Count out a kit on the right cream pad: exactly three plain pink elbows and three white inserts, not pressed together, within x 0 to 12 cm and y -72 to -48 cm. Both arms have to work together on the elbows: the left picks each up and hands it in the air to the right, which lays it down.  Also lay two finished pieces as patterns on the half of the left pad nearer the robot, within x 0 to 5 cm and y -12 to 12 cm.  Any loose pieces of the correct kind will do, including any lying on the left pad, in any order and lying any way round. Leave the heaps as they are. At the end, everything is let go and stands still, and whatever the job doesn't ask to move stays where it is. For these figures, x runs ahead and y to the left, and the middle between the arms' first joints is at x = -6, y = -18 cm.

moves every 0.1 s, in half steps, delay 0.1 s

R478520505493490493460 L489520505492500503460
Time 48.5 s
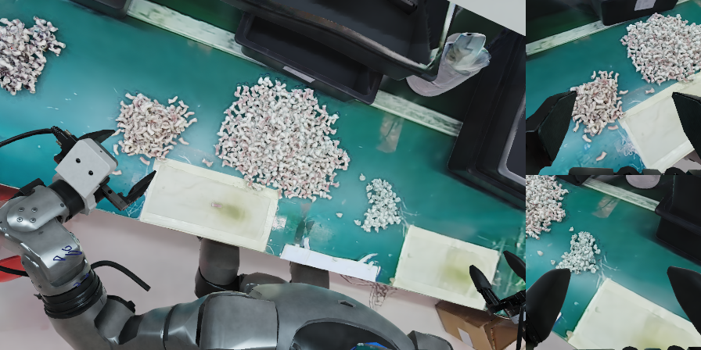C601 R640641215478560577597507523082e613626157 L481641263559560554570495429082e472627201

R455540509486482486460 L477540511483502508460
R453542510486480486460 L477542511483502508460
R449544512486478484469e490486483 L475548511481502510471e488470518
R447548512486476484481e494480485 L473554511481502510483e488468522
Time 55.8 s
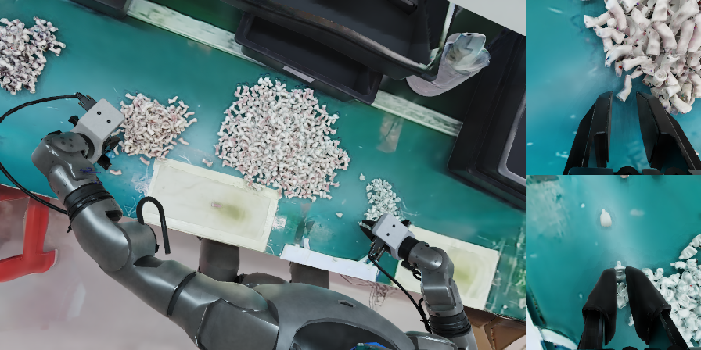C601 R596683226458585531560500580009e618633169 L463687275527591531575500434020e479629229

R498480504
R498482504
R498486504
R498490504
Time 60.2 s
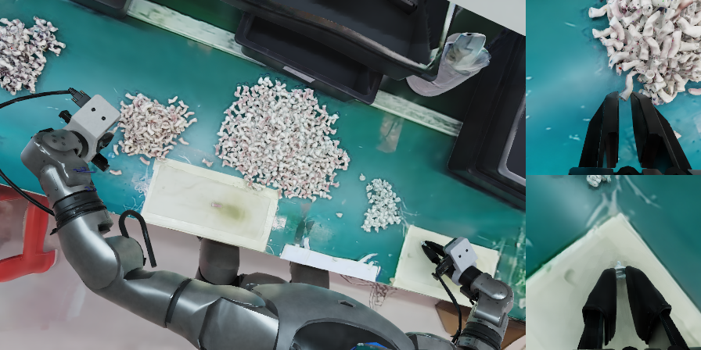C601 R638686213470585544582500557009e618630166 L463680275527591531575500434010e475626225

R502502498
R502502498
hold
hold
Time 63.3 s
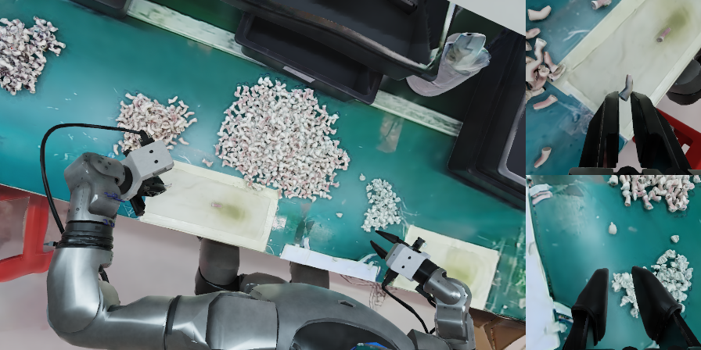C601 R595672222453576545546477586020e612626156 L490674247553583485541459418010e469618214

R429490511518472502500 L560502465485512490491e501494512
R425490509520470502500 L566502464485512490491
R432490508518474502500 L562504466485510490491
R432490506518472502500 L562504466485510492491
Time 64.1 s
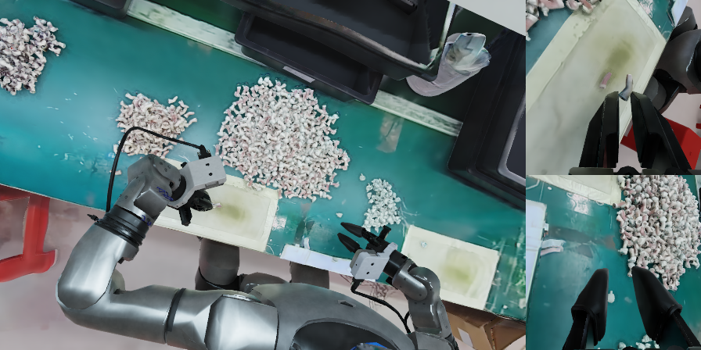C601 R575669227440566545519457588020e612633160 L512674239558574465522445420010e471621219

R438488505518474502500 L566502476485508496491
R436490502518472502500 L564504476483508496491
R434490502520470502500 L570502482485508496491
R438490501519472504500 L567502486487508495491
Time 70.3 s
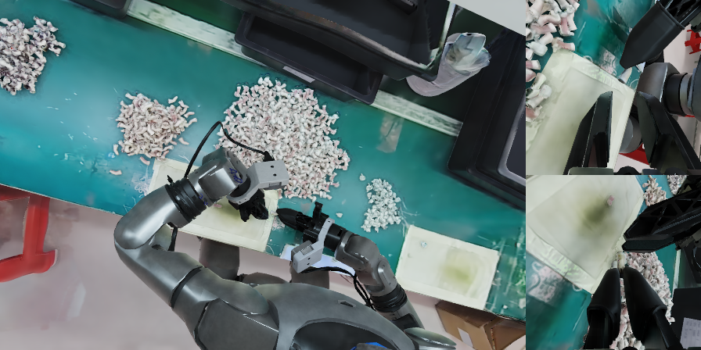C601 R545673235423553535482429568005e603649178 L538673234557564448509432427020e484634232

R580492494479538513500 L456490523523504491500
R582492496479540513500 L459494531529506490500
R584494492481540512500 L460502537533506492500
R584494492481542512500 L463506543534508494500
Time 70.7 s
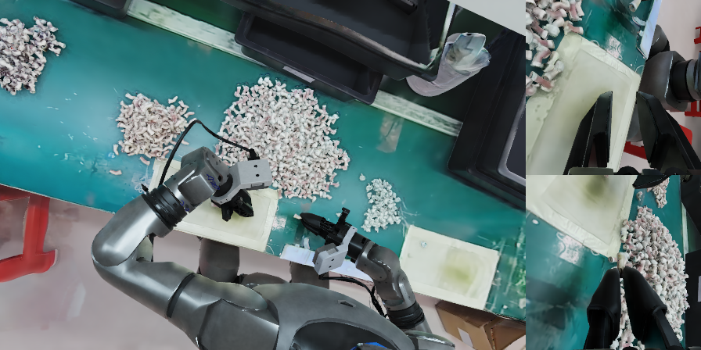C601 R558674232428554543501438579005e607644169 L531671237559566453504440420020e478629228

R585496490481542510500 L461510547534508496500
R587496490481542510500 L461512547534508498500
R591496487481540510500 L461514545532510500500
R591496487481540510500 L461514545531512502500
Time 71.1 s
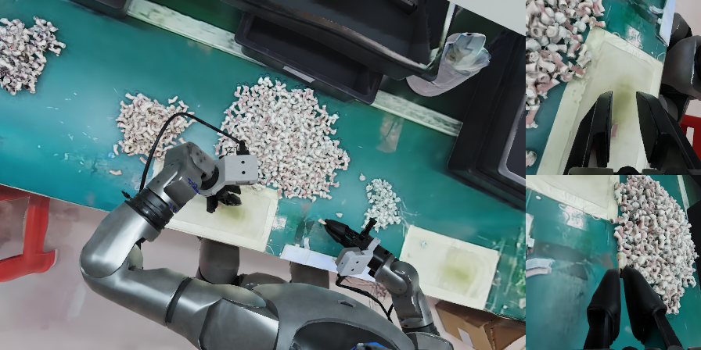C601 R572674229435556552524450583005e609636161 L525673243560571462498455411020e475626225

R566496492489528505500 L470510532523508503500
R566498492489528505500 L469510528521508506500
R575500489487532506500 L467510530523510505500
R565502488486528504500 L471508528519508506500
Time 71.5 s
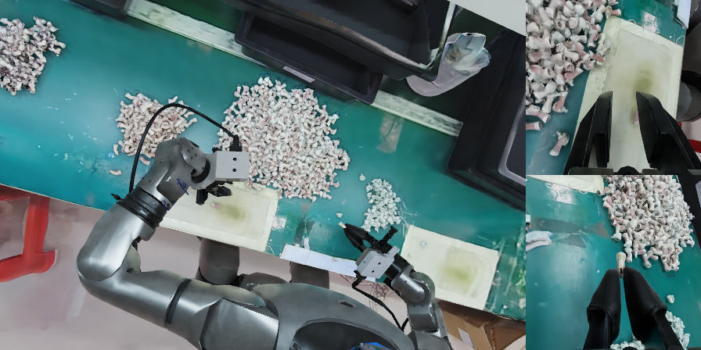C601 R583674227443558558541459581005e609631156 L521675247558575468492467406020e475626225

R569500490488528503500 L471508528519508508500
R579502485486530504500 L469510528519510510500
R573502483486528504500 L471508526517510508500
R575500485489528505500 L473508525517510508500
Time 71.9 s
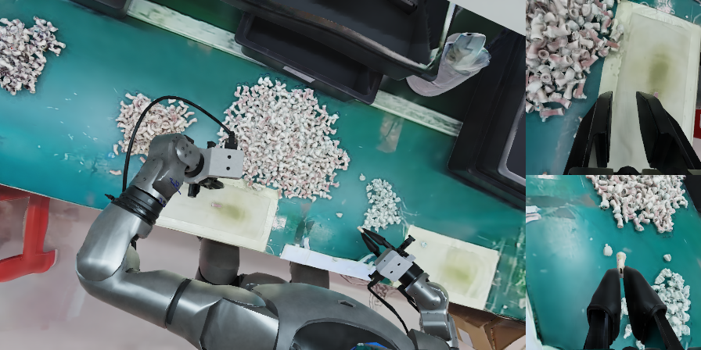C601 R593675224450561562556468577005e609627154 L517676251555579473487476404020e475625225

R581500484489530505500 L471510526517512510500
R578502483488528503500 L473508523517510510500
R580500482488528503500 L471508524515512510500
R586500480487530506500 L471508524515512510500
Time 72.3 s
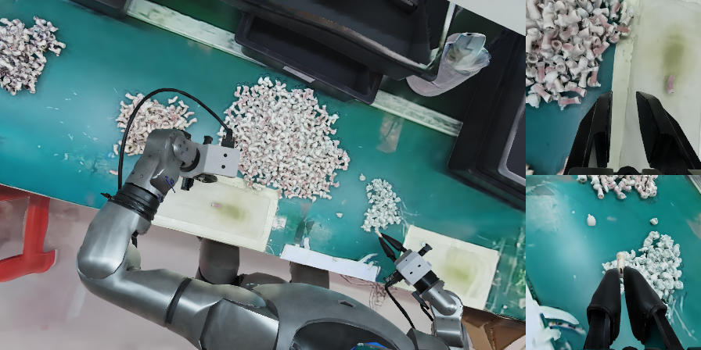C601 R604675221457563565568475569005e609625152 L514677255551583477481485403020e475625226

R584500480489530505500e500496498 L473508523515512510500
R588500479489532505500e502500500 L474508521515512508500e499488508
R594500479488532503500 L472508521515512508500e499488510
R594500479488530503500 L472508521515512508500
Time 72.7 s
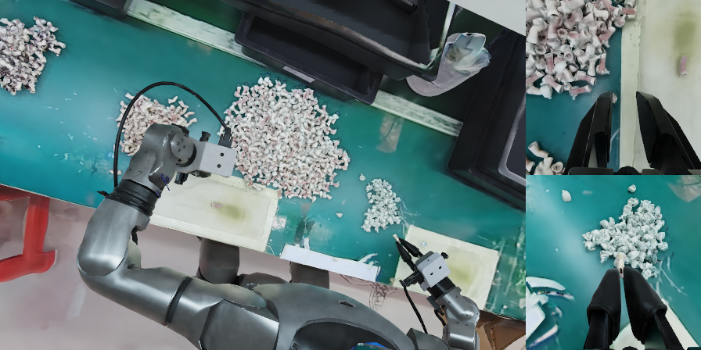C601 R616676218464566566579484559005e609624153 L511678258546586480474492404020e475625227

R596498476490530503500 L474510521515512508500
R598498476491532505500 L473508523515512510500
R600498476491532505500 L473508523515512510500
R598504476491532505500 L480506515509508507500
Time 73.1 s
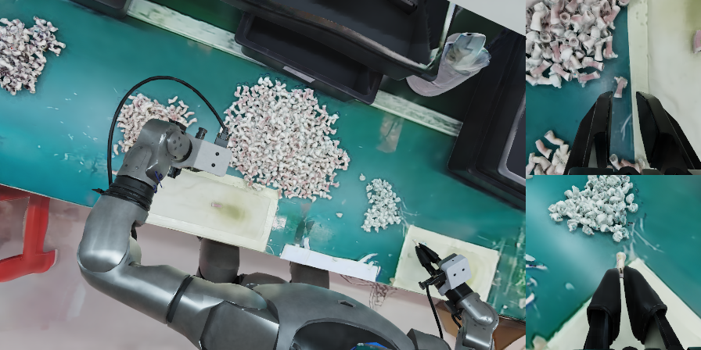C601 R629677214472568567588491546005e612625155 L508680261542589483466498406020e476624228

R592508475491530505500 L487502510507504505500
R582510476493528505500 L491500507
R564508476492522503500 L493500507
R548512480494516501500 L493500505
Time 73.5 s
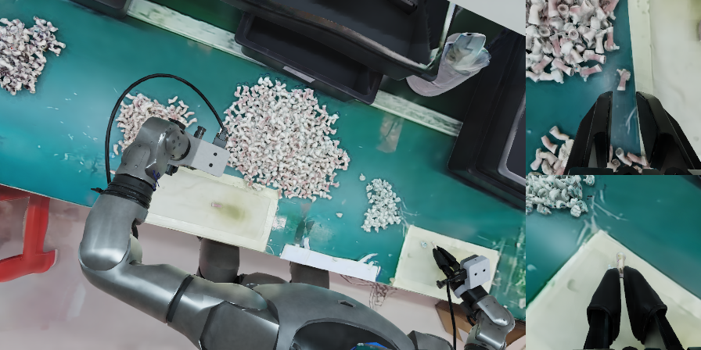C601 R641680212478570568594498533005e615627159 L507680262540590484463500407020e476624228

R539514485496512500500 L493500505
R533514488498512500500 L495498505
R528514485496510498500 L494498503
R524512485496508498500 L496500502
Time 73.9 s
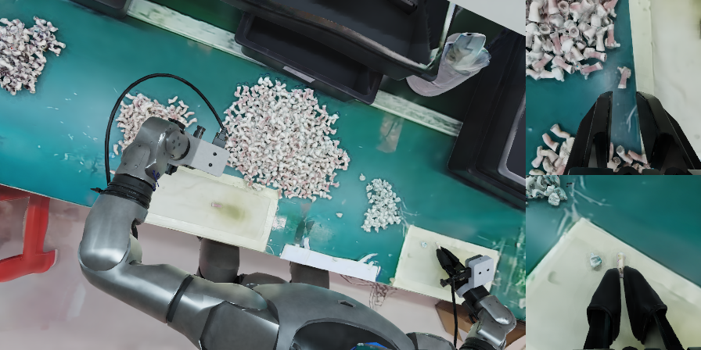C601 R646683211481571568596500527005e616629163 L507680262539591485463501407020e476624228

R521508489498506496500
R517508490
R515508490
R515508492
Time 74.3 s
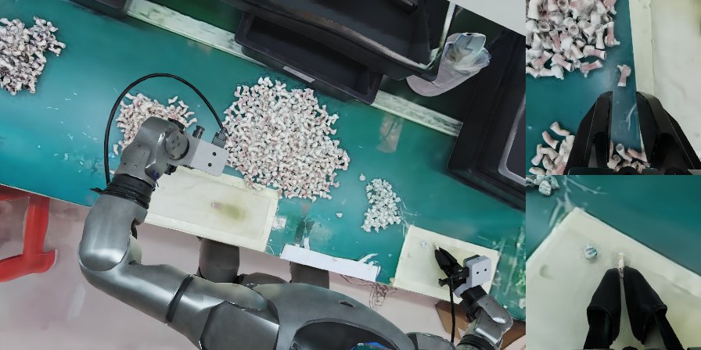C601 R647685210481571568597501525005e616631164 L506680262539591485463501407020e476624228

R515506490
R513502490
R513500488
R511500489
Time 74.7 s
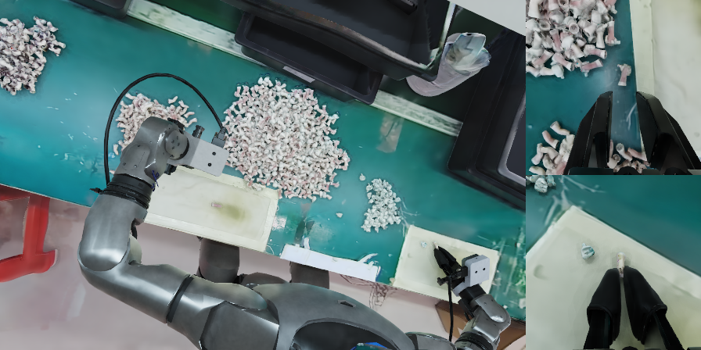C601 R647686211481570568597500526005e616632165 L506680262539591486463501407020e476624228

R511498491
R511498491
R511498491
R511498493
R507498495
R504498498
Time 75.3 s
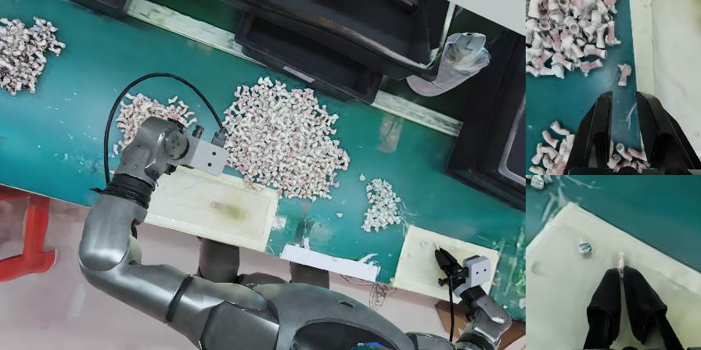C601 R648686210483571568597500525005e616632165 L506680262539591486464501407020e476624228

hold
hold
hold
hold
R500498502500498500516
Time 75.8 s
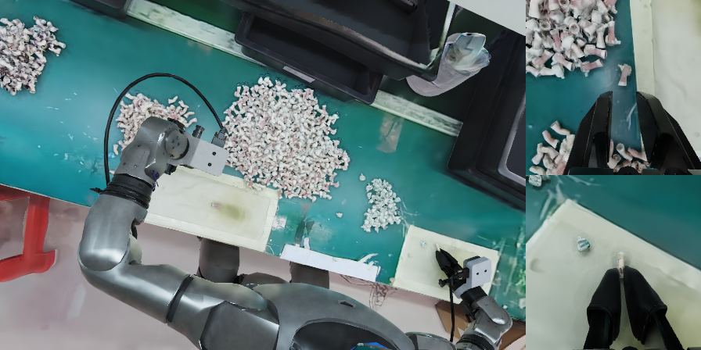C601 R648686209483572568597500524005e616632165 L506680262539591486464501407020e476624228

R500500502500498500516
R500498502500500500511
hold
R498498504
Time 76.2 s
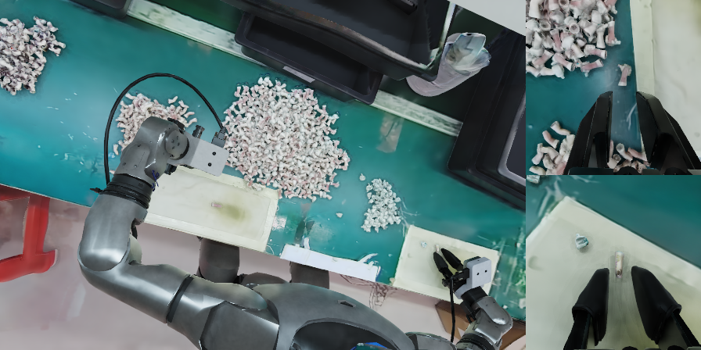C601 R648686209483572567597500524020e617631165 L506680262539591486464501407020e476624228

hold
hold
R496482502500498500500
R494466503498496500500
R481452510494482503500
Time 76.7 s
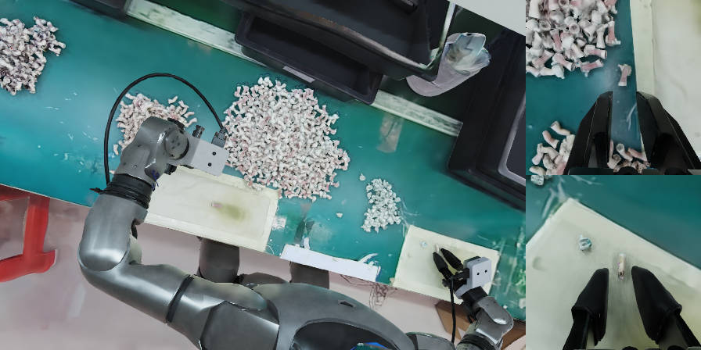C601 R648685208482573566597500525020e617630165 L506680262539591486464501407020e476624228

R470450520490472503500
R452460524486464504500
R442470523484462504500
R434480524485462506500
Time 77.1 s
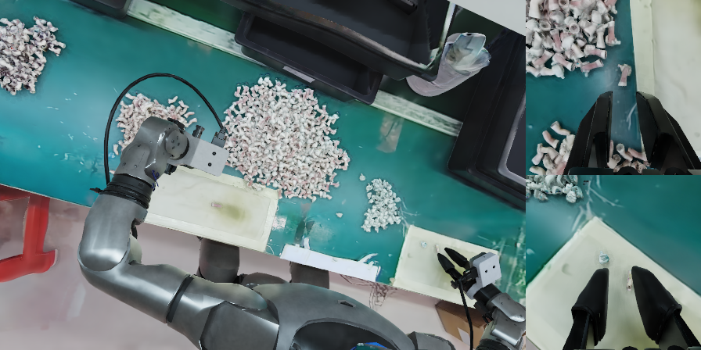C601 R643678211472577557591503541020e619623163 L506680262539591486464501407020e476624228

R430486524485460506500
R422492523485460506500
R418496522485460506500
R414498524488462503500
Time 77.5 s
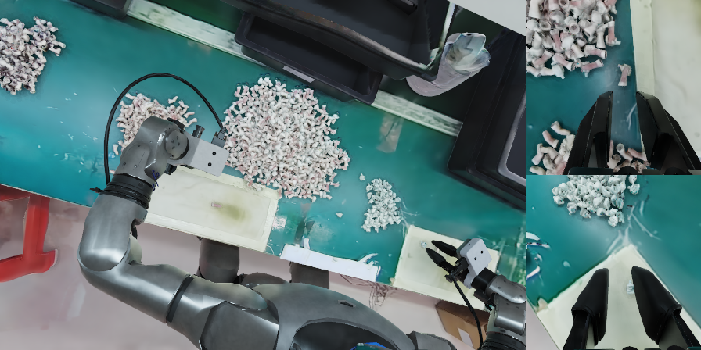C601 R631675215458581541579510561020e622619165 L506680262539591486464501407020e476624228

R416500524490466501500
R428502521494472501500
R428504521496476498500 L506508497
R426508521500478496500 L513516494
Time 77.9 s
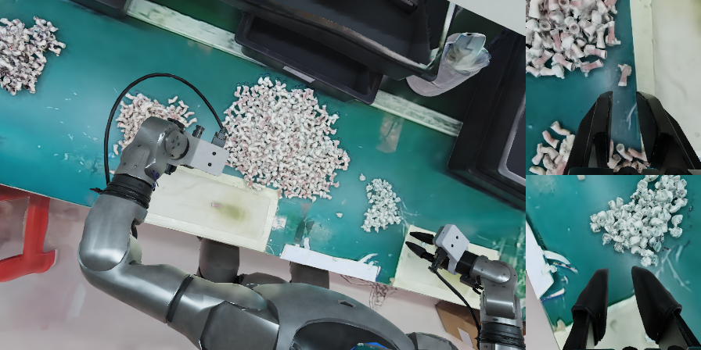C601 R618674220449581528565515574020e624618168 L506681262539591486464501407020e476624228

R422508523502478496500 L517520492
R422512523503482494500 L513522490
R422518521505486491500 L505520493
R425520517505490491500e496538517 L502520496
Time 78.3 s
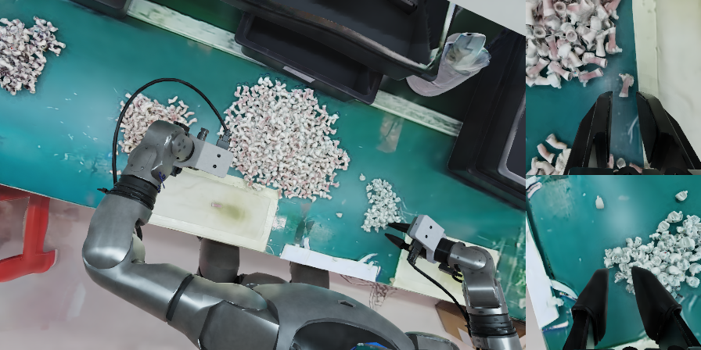C601 R605675225448582523556512582020e625620172 L509684261539591486464501407020e477626228

R447516510505494493500 L498514498
R459514509505496493500 L500510498
R465514510505496493500 L500508498
R461512513507496495500 L500508496
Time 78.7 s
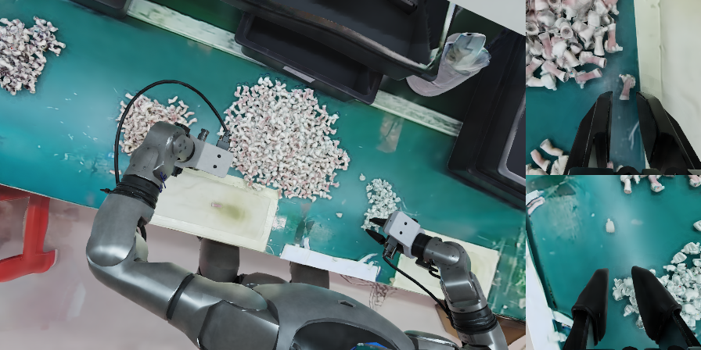C601 R596678227451584524554508584020e624624174 L509686261539591486464501407020e477627229

R467512508505496495500 L500506496
R473508507505496495500 L500506496
R477506509505496495500 L500506496
R481504506506498497500 L500504496
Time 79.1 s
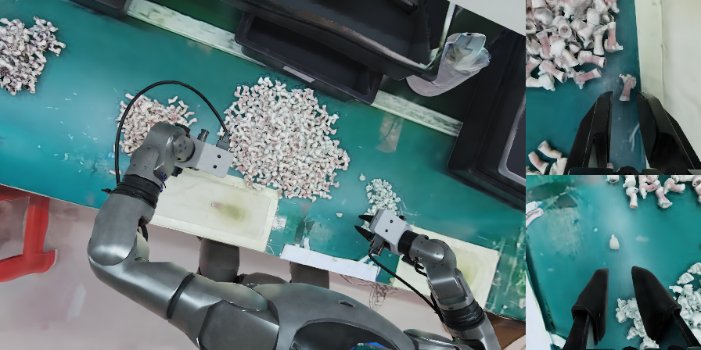C601 R591680228453584525552504585020e623628176 L509687261539591486464501407020e478628229

R483504506 L500504498
R483502506504498498500 L502504498
R483502508504496498500 L500504498
R483502508506496497500
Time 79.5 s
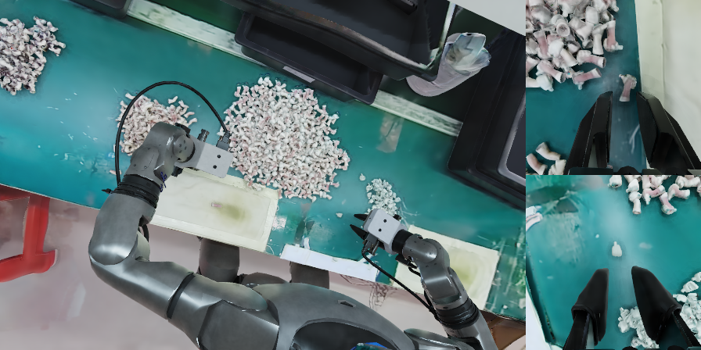C601 R589681229454585526552503585020e623630177 L509687261539591486464501407020e478628229

R487502506
R491498505
R493496505
R493496505
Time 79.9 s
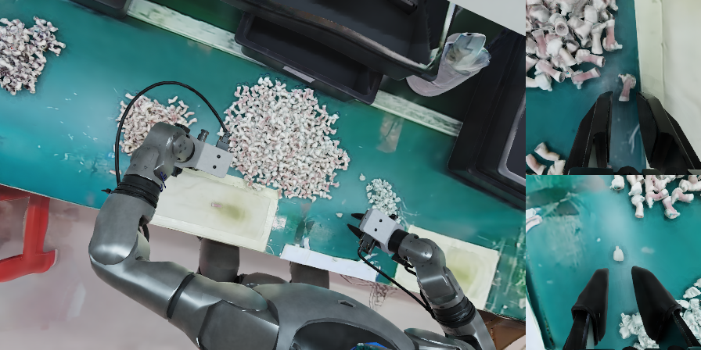C601 R588681229454585526552502586020e622630178 L509687261539591486464501407020e478628229

R493496505
R495496507
R497498504
R498498502
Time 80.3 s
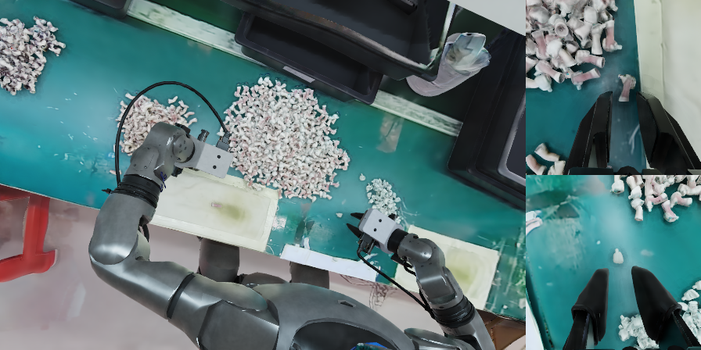C601 R587681230454585527551501586020e622631178 L509687261539591486464501407020e478628229

hold
hold
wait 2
L500500498498500500486
L500500498498500500486
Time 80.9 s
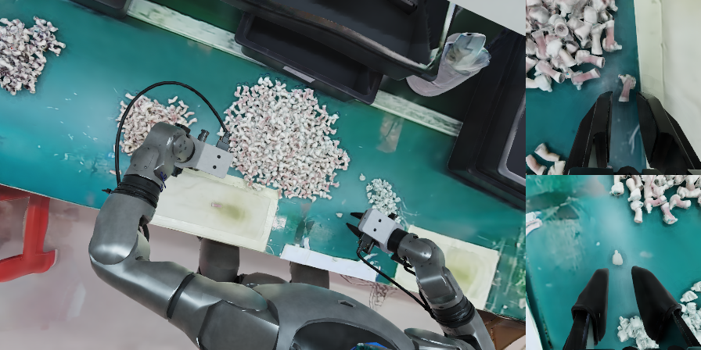C601 R587681230454585527551500586020e622631178 L509687261539591486463501407016e478628229

L500500500500500500493
hold
hold
hold
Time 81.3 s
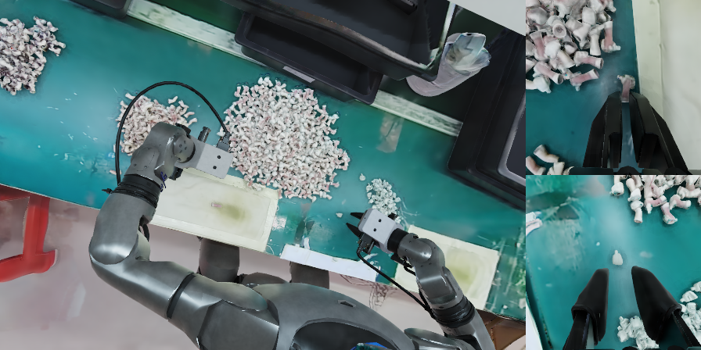C601 R587681230454585527551500586020e622631178 L509687261539591485463500407007e478628229

R493512505 L500490500
R487522508 L500482500
R487528508 L500476500
R492526503 L502476504
R496522502 L502478502
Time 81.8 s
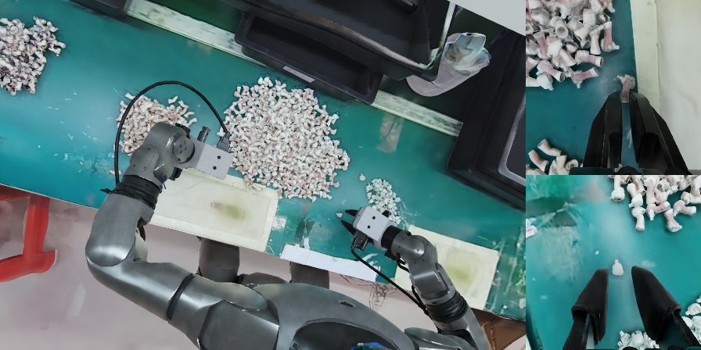C601 R584683231453584528551500586020e621633179 L508685261538592486463501407007e477627228

R500518500 L502480502
R502514500 L502480500
R500510500 L502482500
R500512500 L502482500
